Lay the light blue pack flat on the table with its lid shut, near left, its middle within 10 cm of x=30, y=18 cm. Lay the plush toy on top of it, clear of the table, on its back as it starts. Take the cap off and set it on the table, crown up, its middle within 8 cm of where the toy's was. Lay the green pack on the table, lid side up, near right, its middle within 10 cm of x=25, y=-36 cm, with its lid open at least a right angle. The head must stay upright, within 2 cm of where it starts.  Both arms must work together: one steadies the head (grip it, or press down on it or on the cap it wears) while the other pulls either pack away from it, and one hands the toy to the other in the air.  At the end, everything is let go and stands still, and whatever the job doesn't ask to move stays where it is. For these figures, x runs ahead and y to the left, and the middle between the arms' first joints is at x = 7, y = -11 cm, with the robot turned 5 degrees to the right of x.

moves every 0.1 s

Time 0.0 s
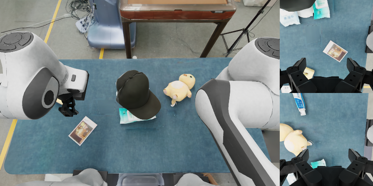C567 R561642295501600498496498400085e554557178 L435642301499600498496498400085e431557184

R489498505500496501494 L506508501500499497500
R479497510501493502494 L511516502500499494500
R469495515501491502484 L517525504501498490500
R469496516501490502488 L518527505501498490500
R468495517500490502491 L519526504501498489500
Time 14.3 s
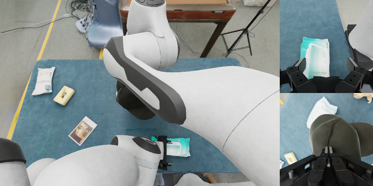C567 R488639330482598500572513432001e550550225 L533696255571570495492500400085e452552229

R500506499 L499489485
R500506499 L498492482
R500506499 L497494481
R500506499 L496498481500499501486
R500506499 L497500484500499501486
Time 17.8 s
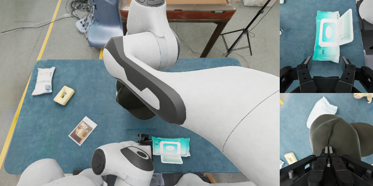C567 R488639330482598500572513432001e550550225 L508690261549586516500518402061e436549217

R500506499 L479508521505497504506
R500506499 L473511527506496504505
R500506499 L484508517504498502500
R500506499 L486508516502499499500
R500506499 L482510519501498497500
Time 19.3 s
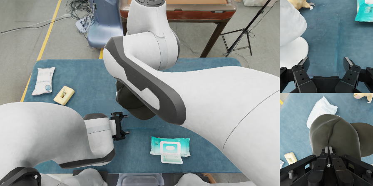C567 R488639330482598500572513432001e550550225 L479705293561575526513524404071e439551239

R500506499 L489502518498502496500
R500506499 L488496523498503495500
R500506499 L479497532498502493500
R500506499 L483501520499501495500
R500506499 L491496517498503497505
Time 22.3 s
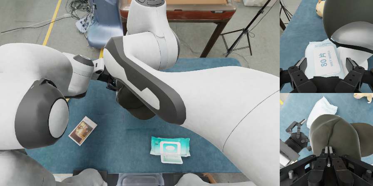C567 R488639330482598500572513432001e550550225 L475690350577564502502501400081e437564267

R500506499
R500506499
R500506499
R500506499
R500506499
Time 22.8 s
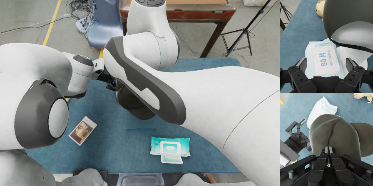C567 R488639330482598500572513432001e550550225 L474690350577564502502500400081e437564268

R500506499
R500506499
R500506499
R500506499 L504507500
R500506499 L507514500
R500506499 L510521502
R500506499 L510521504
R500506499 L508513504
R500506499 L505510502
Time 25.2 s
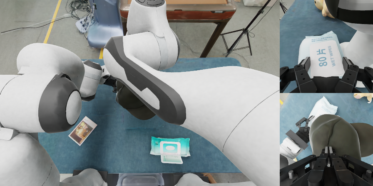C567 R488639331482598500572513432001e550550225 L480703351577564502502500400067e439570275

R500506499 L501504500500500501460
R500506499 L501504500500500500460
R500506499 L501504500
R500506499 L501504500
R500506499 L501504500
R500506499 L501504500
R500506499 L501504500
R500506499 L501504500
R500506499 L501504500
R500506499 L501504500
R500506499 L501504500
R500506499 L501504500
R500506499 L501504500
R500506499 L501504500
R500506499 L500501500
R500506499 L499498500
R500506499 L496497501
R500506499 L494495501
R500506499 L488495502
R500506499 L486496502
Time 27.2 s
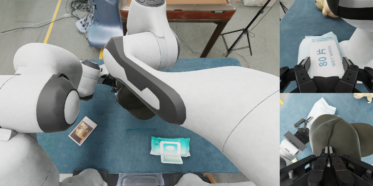C567 R488639331482598500572513432001e550550225 L476702351577564502502500400067e438570275

R500506499 L479497503
R500506499 L475498504500502500490
R500506499 L468498504500504500490
R500506499 L466499503500506500490
R500506499 L464499501500507499490
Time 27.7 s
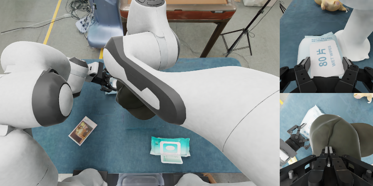C567 R488639331482598500572513432001e550550225 L462702352576565497496500400067e433571277

R500506499 L465499501500507499490
R500506499 L479498501500504499490
R500506499 L479498501500505500490
R500506499 L475498500500508500490
R500506499 L477499502499505500490
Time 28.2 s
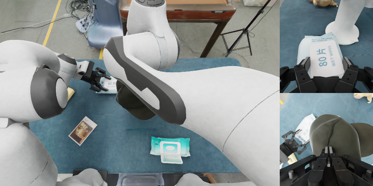C567 R488639331482598500572513432001e550550225 L448702352576565489486500401067e428574280

R500506499 L475499502500505499490
R500506499 L480499500500507500490
R500506499 L479498501499507500490
R500506499 L478498502500505499490
R500506499 L485499500500505499490
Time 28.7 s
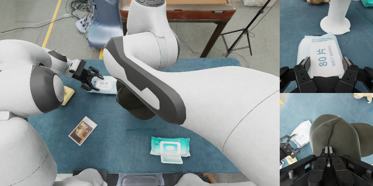C567 R488639331482598500572513432001e550550225 L437702352574564482476500403067e424578283

R500506499 L488499501500504500490
R500506499 L489499502500503500490
R500506499 L490499501500502500490
R500506499 L493499500
R500506499 L495500500
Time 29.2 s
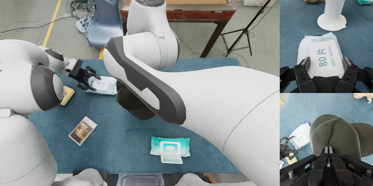C567 R488639331482598500572513432001e550550225 L433702352573565479473500404067e422580284

R500506499 L495502500500501499490
R500506499 L493503499
R500506499 L493503499
R500506499 L496501500
R500506499
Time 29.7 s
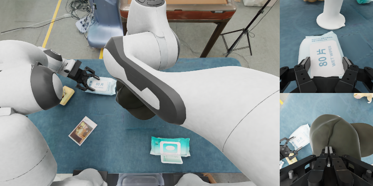C567 R488639331482598500572513432001e550550225 L431703352574564479472500404067e421581285

R500506499
R500506499
R500506499
R500506499
R500506499
R500506499
R500506499
R500506499 L500500500500501500518
R500506499 L500500500500501500518
R500506499 L500500500500500500518
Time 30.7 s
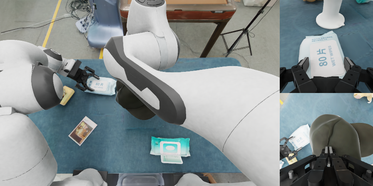C567 R488639331482598500572513432001e550550225 L430703352574564478471500404078e421582285

R500506499 L501500499500500500512
R500506499
R500506499
R500506499
R500506499
R500506499
R500506499
R500506499
R500506499
R500497499 L499490501
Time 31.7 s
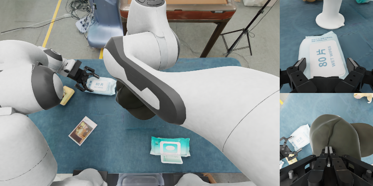C567 R488639331482598500572513432001e550550225 L431703352574564478471500404085e421581285

R500487499 L497481501
R502476500 L497477498496493499500
R505469502 L497483495492487497500
R518489506499500498514 L499492494493486496500
R528510511498500497506 L500496496494487497500
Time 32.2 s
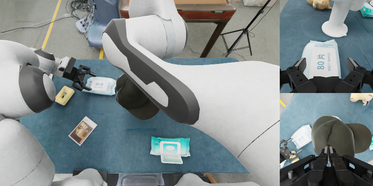C567 R492631332483599499572511432008e551549224 L429695351579559486488492401085e419577280

R528519512498499497500 L501496498495490498500
R525517512499499498504 L501497497495491498500
R525514510499500497507 L500497497495490498500
R529518511499500497500 L500497497495490498500
R530521513499500497506 L500497496495490498500
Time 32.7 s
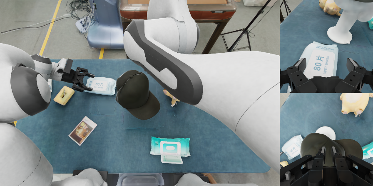C567 R506640337488599496572506431015e551550229 L430693349583555495506482402085e419574278

R528519512499500497507 L500498497495490498500
R528518511499500497505 L500498498495489498500
R529519512499499497508 L500497497495489498495
R529521513498499496508 L500497497495489498495
R528521512498500496506 L500498497495490498500
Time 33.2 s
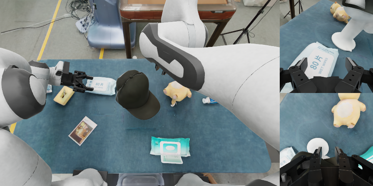C567 R521650343494600493573499431030e551552236 L430692348585552507524472407079e418571274

R526520513498500496510 L500499497495490498500
R527521511498500496510 L500498498494490497500
R527522511497500495507 L500498497494489497500
R526523512497500494513 L499498498495489498500
R525523512497499494513 L500498498495490498500
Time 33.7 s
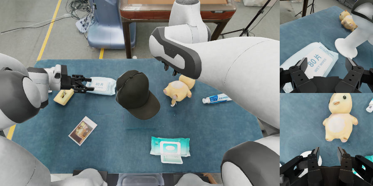C567 R535662348502599488572490431044e552555245 L429691347585550518540461417079e418568271

R525524511497500494513 L501498497495490498500
R526524510496500493519 L500499498495490498500
R526524511496500493513 L500498498495489498500
R524524511496500493510 L500497498495490497500
R525523511497500493514 L500498498495489497500
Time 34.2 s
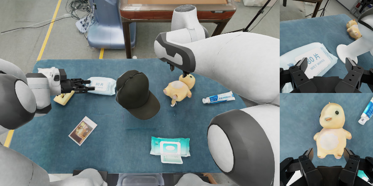C567 R548674353514597481570477432068e551561257 L429690345583548529553451431079e419565267

R526523511496500493513 L500499497494489497500
R523521510496500493510 L500499498495490498500
R520519510497500494507 L500498498494489497495
R517516508498500495506 L500498498492486496495
R510508504499500497500 L500498497492485496495
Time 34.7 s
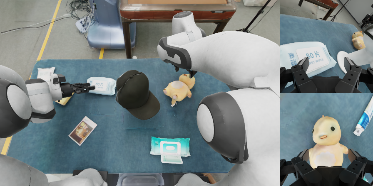C567 R558684357523594476567467434085e551567266 L429690344578547542563439451074e420562263

R504502502 L501497497492485496500
L501498498492485495500
L501499498492485495500
L500499499492485495500
L501499499492485495500
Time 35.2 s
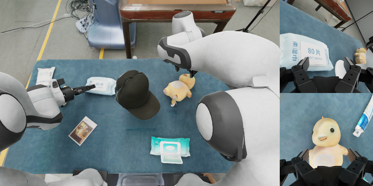C567 R558684357524594476567466434085e551568267 L429689342569548555566428480073e422558257

L501500499492485495500
L501501498492485495500
L501502499492485494494
L502502499492485494494
L502505499492485495494
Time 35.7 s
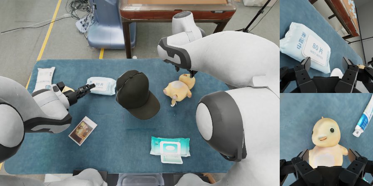C567 R558684357524594476567466434085e551568267 L429691341557551565559420511067e424556253

L503505500492485495500
L503506500493485494500
L503508501493485494500
L503510501493485494500
L505512501493486494500
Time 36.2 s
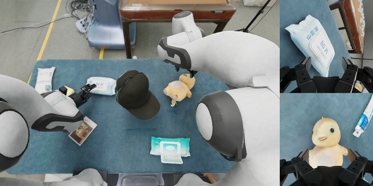C567 R558684357524594476567466434085e551568267 L430695340544555571543418537065e426556253

L503508502496492496500
L502507502497493497494
L500506503497492497494
L503508501497492497500
L503507502497494497500
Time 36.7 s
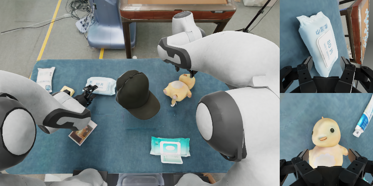C567 R558684357524594476567466434085e551568267 L431699340537557573531418548059e428557255

L500506502497494498500
L501506502497493497500
L503506502497493497500
L502504502499497499500
L500501503
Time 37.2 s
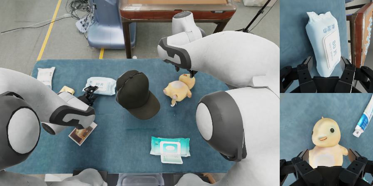C567 R558684357524594476567466434085e551568267 L432701340532559574523419554059e429557257

L499500504
L499500503
L499500503
hold
hold
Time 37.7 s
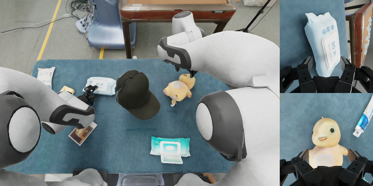C567 R558684357524594476567466434085e551568267 L432701340532559574524419554059e429558257

hold
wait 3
R501508498 L503506506
R503517496 L506511511
R505529492 L507514515
R506532491 L506512513
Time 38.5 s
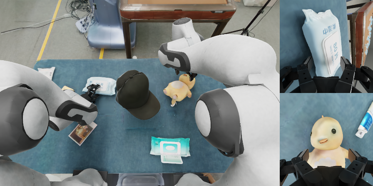C567 R560692355524594476567466434085e551570269 L434706344533559574524419554059e430561263

R504521493 L503506508
R503516495 L503505506
R503514495500501500500 L504505507
R503513496 L503504506
R504512497 L501502503
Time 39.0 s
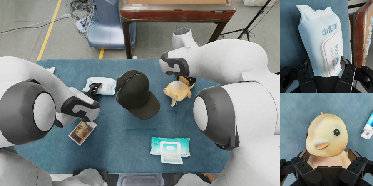C567 R561701353524594475566466433085e552572271 L435708348533559574524419554059e430563267

R503508498
R503510497
R503509497
R502506498 L500500499500500500487
R502505498 L500502499500500500487
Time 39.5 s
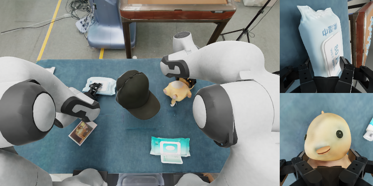C567 R562705352524594475566466433085e552573272 L435708347532559574524419554051e430563267

R502507498 L500502499500500500490
R503508498 L500503500
R502506498 L499503499
R501503499 L499503499
L500503499
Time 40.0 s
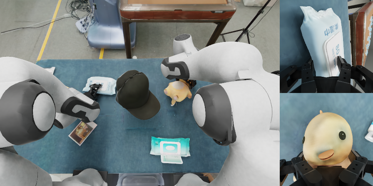C567 R563708351524594475566466433085e552574273 L435708347532559574524419554046e430563267

R500500500501500500460 L500503499499500500460
R500500500501500500460 L500503499499500500460
R500501499500500500460 L500503499499500500460
R500502498500500500460 L499503499499500500460
R500502498500500500460 L499503499499500500460
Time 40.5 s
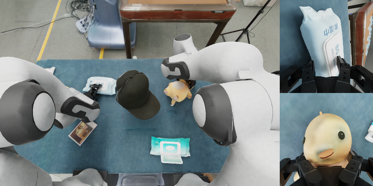C567 R563707351524594476566466433074e552573273 L435708347533558574523419553043e430563266

R500501499500500500460 L499503499499500500460
L499503499
L499503499
L499503499
L499503499
L499503499
L499503499
L499503499
L499503499
L499503499
L499503499
L499503499
L499503499
R500491499 L499493499
R500480499 L499483499
R498465496500497500490 L500474492500507500490
R497456495500494501490 L501471487501513500460
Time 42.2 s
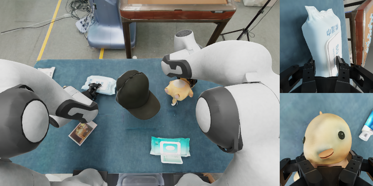C567 R563699351524594477568467435074e552569268 L435702345536560572528420553040e429560261

R494461488500489500490 L500480482500517499460
R494470484500484499490 L498487482500518499460
R492479480501482499490 L502493482500519498490
R491481482502482500490 L500493481500519498490
R493482482502482500490 L500491481500518499490
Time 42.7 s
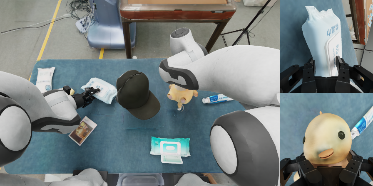C567 R559685343530594486584467458073e552559253 L435698335558560556544420541040e426557255

R493483483501482500490 L500491481500518499490
R492483482501482500490 L500492481500519499490
R492482483501482500490 L500493480500519498490
R492482482502482499490 L498494480500518498490
R492483482502483499490 L499494480500518499490
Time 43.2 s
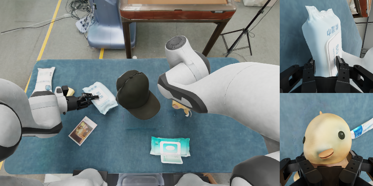C567 R554677334534594498593466487073e553552238 L435696324573559534554419524040e422556253

R491483482501482500490 L500496479499519499490
R491482482501482500490 L499495480499519499490
R490482481501482500490 L499496479500519499490
R489482480501482499490 L498496478500519499490
R488482479501482500490 L499496477499519499490
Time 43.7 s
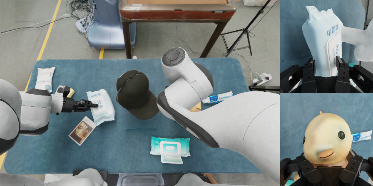C567 R548669324533594510592466519073e555549219 L435695312580559506559420504040e421557254

R488481480502483500490 L498497478499519499490
R486482478501483500490 L498498479499518499490
R485482477501482499490 L499498478499518499490
R483482477501482499490 L498498478500519500490
R483481476501482500490 L499498479500519500490
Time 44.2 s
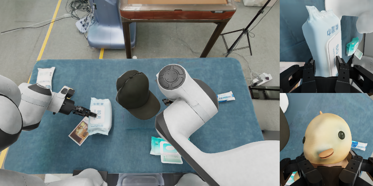C567 R540660313529593523580464547073e560550199 L434695300578559479557420484040e420558256

R482481475500483500490 L499499480499518500490
R481481474500483500490 L499499480499518499490
R489488483500490500490 L498499488499511499490
R488488484501491500490 L498498489499510500490
R485486482500487499490 L498499485499514500490
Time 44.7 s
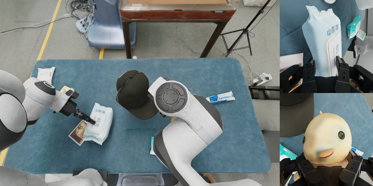C567 R532653303524593530565462566073e569555185 L434696292570559460551419470040e422559258

R483486482501489500490 L500498486498512500490
R485487479500489500490 L500499489499512500490
R482488481500485499490 L497499485500515500490
R484489484500489500490 L498499487499512500490
R484489482501489500490 L500500487499511500490
